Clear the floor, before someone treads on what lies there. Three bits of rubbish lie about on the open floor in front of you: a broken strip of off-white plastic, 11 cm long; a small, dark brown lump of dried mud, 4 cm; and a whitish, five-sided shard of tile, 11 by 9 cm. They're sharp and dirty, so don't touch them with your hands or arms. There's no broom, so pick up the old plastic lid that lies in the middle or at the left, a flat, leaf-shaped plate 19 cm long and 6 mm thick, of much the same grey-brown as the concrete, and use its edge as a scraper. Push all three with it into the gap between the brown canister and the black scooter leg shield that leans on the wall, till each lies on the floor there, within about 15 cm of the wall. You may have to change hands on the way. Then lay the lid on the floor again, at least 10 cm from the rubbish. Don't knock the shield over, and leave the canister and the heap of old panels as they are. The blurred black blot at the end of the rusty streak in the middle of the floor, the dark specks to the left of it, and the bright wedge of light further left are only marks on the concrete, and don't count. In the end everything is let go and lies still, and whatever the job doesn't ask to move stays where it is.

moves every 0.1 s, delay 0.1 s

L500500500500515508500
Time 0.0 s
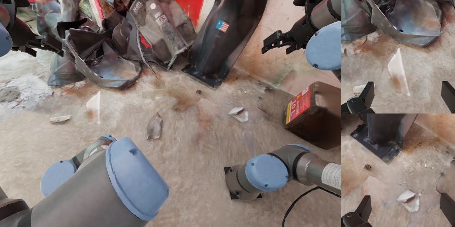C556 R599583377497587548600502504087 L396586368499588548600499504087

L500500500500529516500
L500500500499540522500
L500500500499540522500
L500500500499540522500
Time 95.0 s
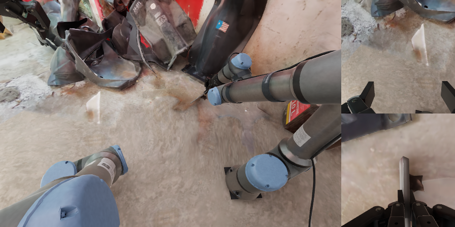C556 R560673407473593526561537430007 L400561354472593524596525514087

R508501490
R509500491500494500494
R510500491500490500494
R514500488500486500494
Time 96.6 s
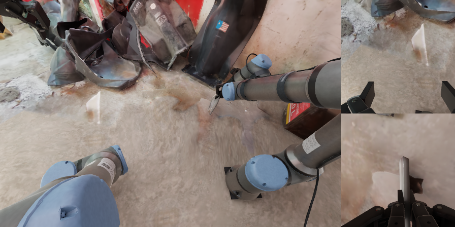C556 R575673395464593511586537466007 L400561354472593524596525514087

R511500496500490500494
R511501497500490500494
R512501497500490500494
R517501497500487500494
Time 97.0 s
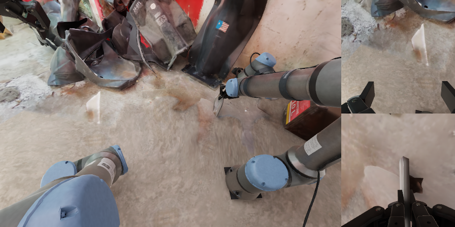C556 R580673394463593505590537478007 L400561354472593524596525514087

R512501497500490500494
R512501499500490500493
R513501499500489500494
R518501499499487500494
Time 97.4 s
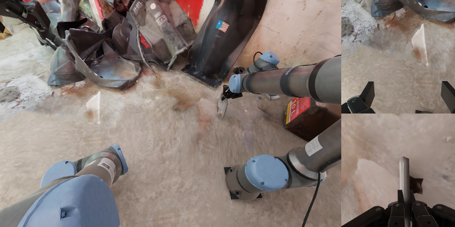C556 R585673393463593501592537491007 L400561354472593524596525514087

R512500499499491500494
R512500500500490500494
R513500501500489500494
R518501502500486500494
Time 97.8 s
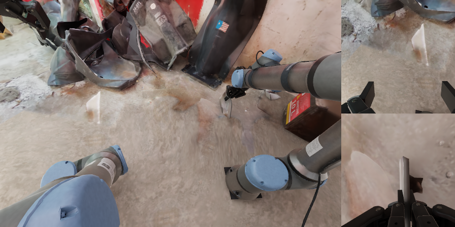C556 R589673393463593495593537504007 L400561354472593524596525514087

R512501501500491500494
R512501502500490500494
R513501503500489500494
R517501504500486500494
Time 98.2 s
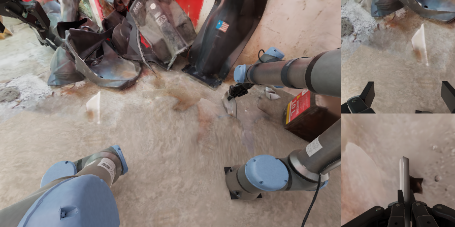C556 R594673394464593490591537517007 L400561354472593524596525514087

R512501503500491500494
R512501503500491500494
R512501504499490500494
R514501505500488500494
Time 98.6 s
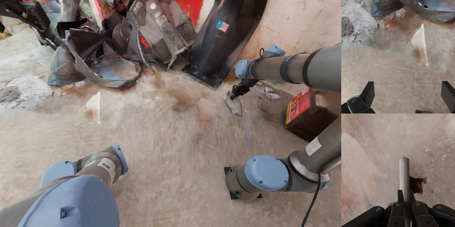C556 R599673395466593485588537529007 L400561354472593524596525514087

R512501505500490500494
R506501502500494500494
R500500499
R495495497
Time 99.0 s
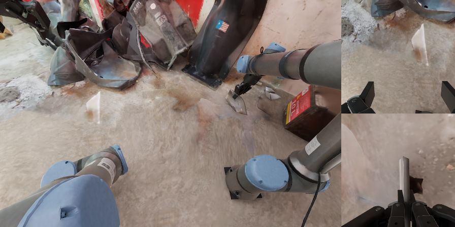C556 R602673397468593481584537539007 L400561354472593524596525514087

R493490496
R491487496
R491487496
R491487495
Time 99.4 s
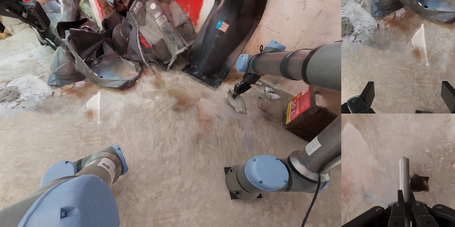C556 R600670396468593481584537539007 L400561354472593524596525514087

R491486495
R493491496
R497496498
hold
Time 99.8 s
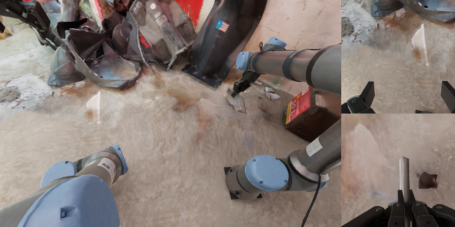C556 R597666394468593481584537539007 L400561354472593524596525514087

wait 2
R501506500500498500494
R501512501500496500494
R502517501500495500494
R502517501500495500494
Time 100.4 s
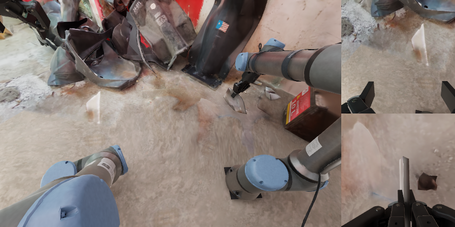C556 R597668395468593480583537541007 L400561354472593524596525514087

R503517501500494500494
R502512501500496500494
R506507503
R510501506500499500494
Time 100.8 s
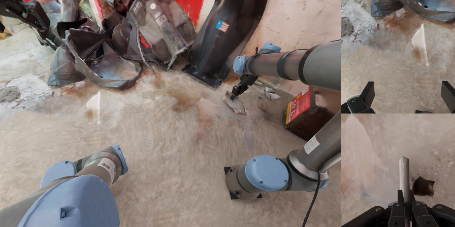C556 R598673395469593479580537546007 L400561354472593524596525514087

R515501508500498500494
R515501509
R515501509500498500494
R515501509
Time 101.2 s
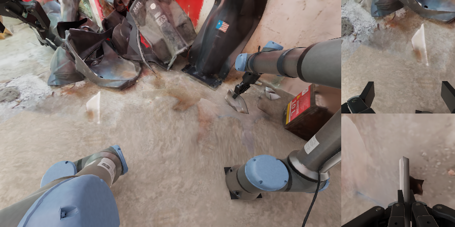C556 R603673398470593478579537548007 L400561354472593524596525514087

R515501508499497500494
R511501505
R511501506500498499494
R512501507502498498494
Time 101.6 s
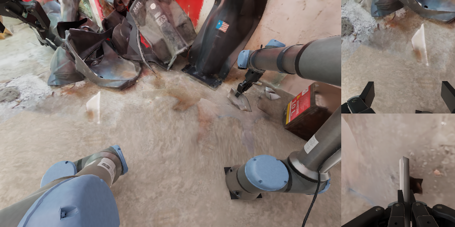C556 R607673400470593477578538550007 L400561354472593524596525514087

R515501510502497497494
R514500510502497497494
R515500510502497497494
R515500509502497497494
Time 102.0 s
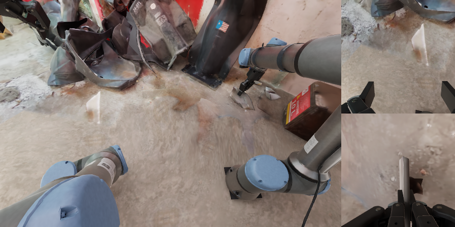C556 R612673404474594478577534553007 L400561354472593524596525514087

R515501510502497497494
R510501507501498498494
R510501507501498498494
R511500508502499497494
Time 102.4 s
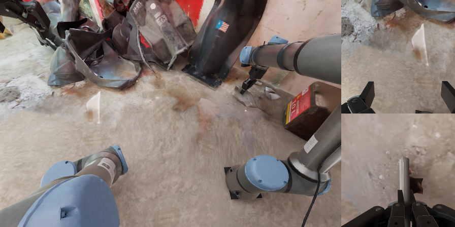C556 R616673407478595479577530557007 L400561354472593524596525514087

R515500511503499496494
R514501511503499496494
R514501511502499497494
R514501510502499497494
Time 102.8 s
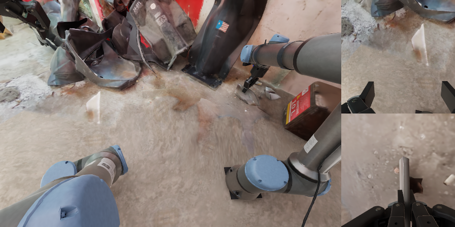C556 R621672410482597482577525559007 L400561354472593524596525514087

R515500510503499496494
R511501507502499497494
R511501508502501497494
R512501509502502497494
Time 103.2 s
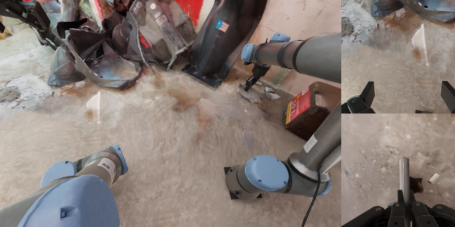C556 R625672413486598485577521560007 L400561354472593524596525514087

R514500511503502496494
R515501511503501496493
R514501511503502497494
R514501510502502497494
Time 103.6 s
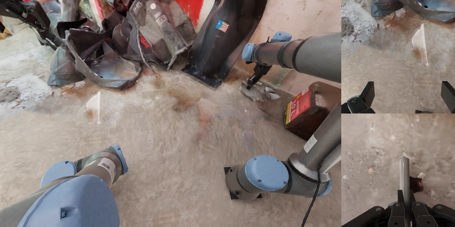C556 R629672417490599488579515559007 L400561354472593524596525514087

R515500511502502496493
R511501507502501497493
R511501507502502497494
R511501507502503497494
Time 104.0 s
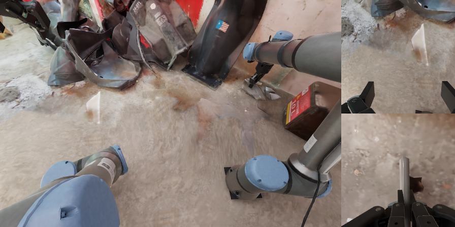C556 R634672420493599491581511558007 L400561354472593524596525514087

R516501510502505496493
R515501510502505496494
R515501510502505496494
R515501510503504496494
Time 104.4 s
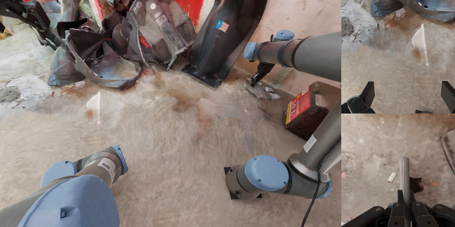C556 R638672423497600494584506554007 L400561354472593524596525514087

R513501509502504497494
R513502508502505497493
R514502508502506496493
R516502509503506495493
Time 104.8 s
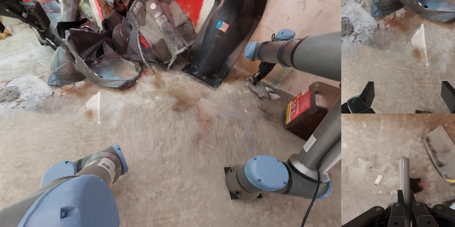C556 R643672427501600497587501549007 L400561354472593524596525514087

R516502509502506495494
R500500500500500500494
R500500500
R489500491499497502493
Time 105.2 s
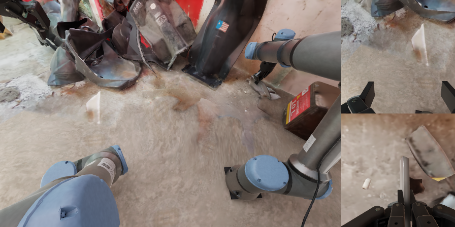C556 R646672428505600498589496545007 L400561354472593524596525514087

R491500493499497502494
R496500498
hold
hold
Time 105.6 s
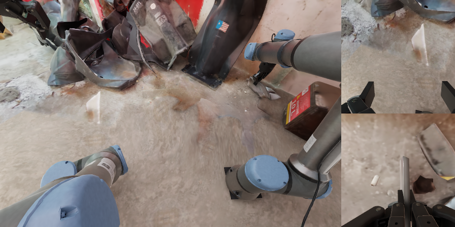C556 R643672426503600497588499547007 L400561354472593524596525514087

hold
R498495499
R495489498
R493485497
R493484497
R493484497
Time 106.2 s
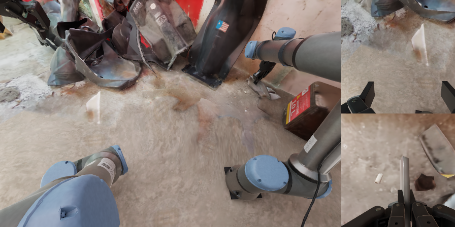C556 R642669426503600497588499547007 L400561354472593524596525514087

R492484496
R492484497
R493485497
R496491498
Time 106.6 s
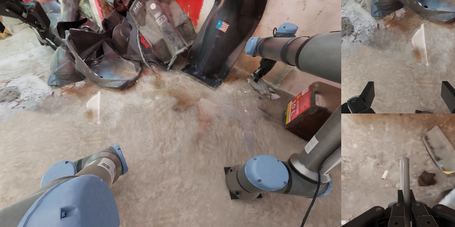C556 R639663424503600497588499547007 L400561354472593524596525514087

R498496499
hold
hold
R491501496501503502494
R471505487503509509494
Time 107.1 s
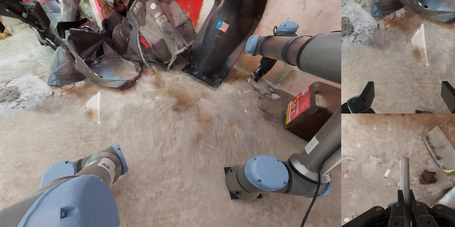C556 R639662424503600497588499547007 L400561354472593524596525514087

R445509473505516517494
R427509462506520524494
R423505456504521525494
R433501458502518523494
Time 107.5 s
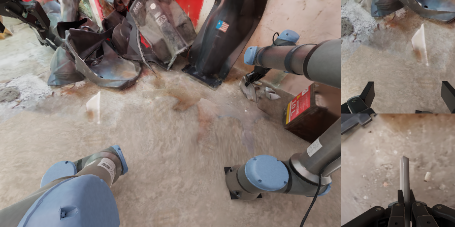C556 R619665414481598505594517529007 L400561354472593524596525514087

R454500469500513516494
R479499485500506508494
R494500497
hold
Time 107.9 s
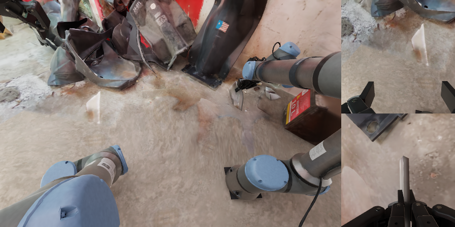C556 R604665404465593510593534515007 L400561354472593524596525514087

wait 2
R491503498500502503494
R469509491499507511494
R442514477496513522494
R424513464493517530494
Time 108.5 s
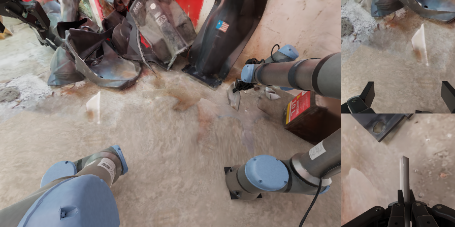C556 R597666402457590511590542510007 L400561354472593524596525514087

R423505453490516532494
R435498452489513528494
R458495463491507519494
R481497482496503509494
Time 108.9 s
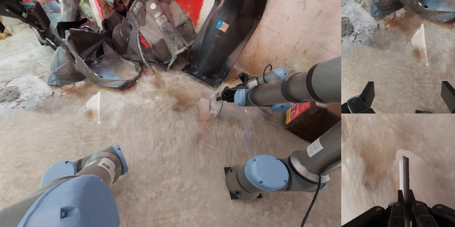C556 R572668387430570513569571489007 L400561354472593524596525514087

R496499495
hold
hold
hold
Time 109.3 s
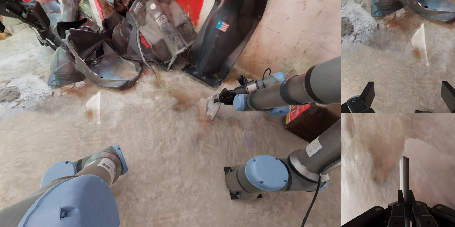C556 R569667384427567512565574486007 L400561354472593524596525514087

R500507499
R501513499500500502494
R501517500
R501516500500500503494
R501515500
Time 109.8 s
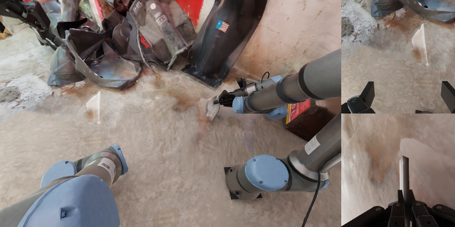C556 R569671384425565512564576486007 L400561354472593524596525514087

R501513499
R501511499
R500508500
R500506500
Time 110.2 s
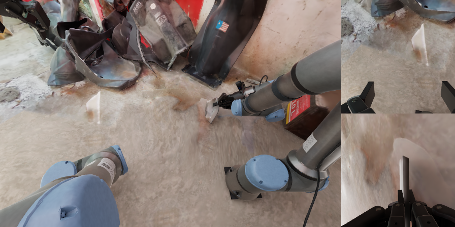C556 R569676384425564512563576486007 L400561354472593524596525514087

R500503500500500500520
R500501500500500500520
R500500500500500500520
R500500500500500500509
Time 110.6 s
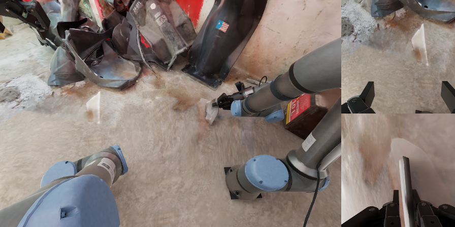C556 R569677384425564512563576486022 L400561354472593524596525514087

hold
hold
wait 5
R506501499
R511503498
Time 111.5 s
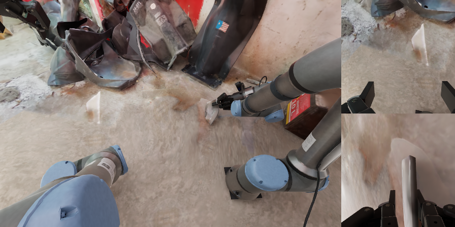C556 R569677384425564512563576486027 L400561354472593524596525514087

R516504497
R514504497
R515502497
R515501497
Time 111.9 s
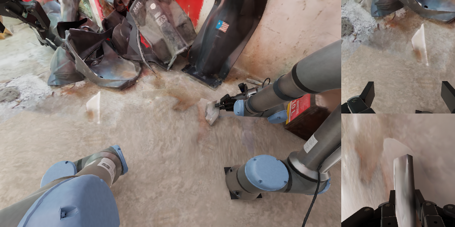C556 R574678383425565512563576486027 L400561354472593524596525514087

R517499498
R511499499
R509495499
R509492498
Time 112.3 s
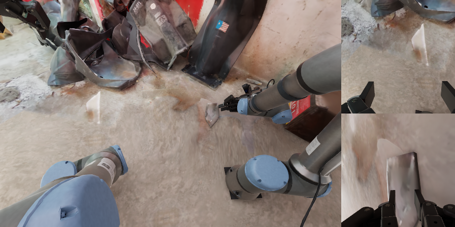C556 R579678382425565512563576486027 L400561354472593524596525514087

R509492499
R506490500
R503487500
R503482500
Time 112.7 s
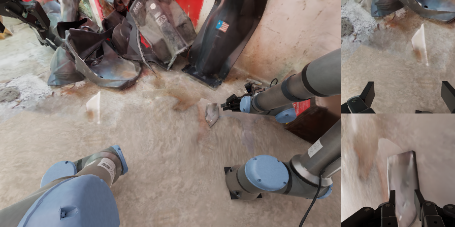C556 R582676381425565512563576486027 L400561354472593524596525514087

R503483500
R503485500
R503485500501500500540
R502484501501500500540
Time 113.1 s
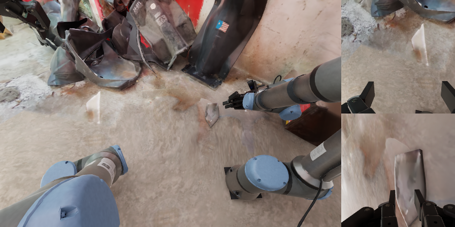C556 R582670381425564512563576486027 L400561354472593524596525514087

R502482501501500500540
R502482501500500500540
R502482500500500500536
R502483500500500500524
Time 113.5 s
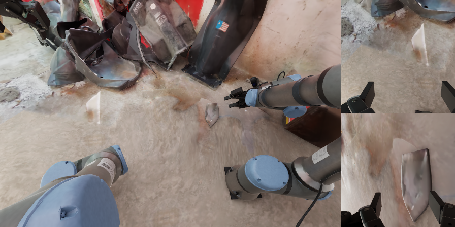C556 R583664381424564512563576486070 L400561354472593524596525514087

R502483500501500500512
R502483500
R501488501
R501494501
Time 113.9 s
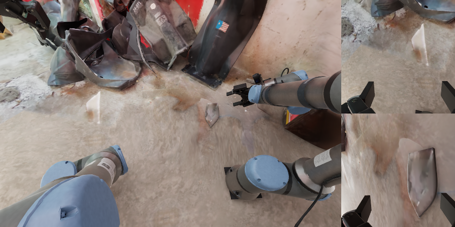C556 R584658381424564512563577487088 L400561354472593524596525514087

hold
hold
hold
hold
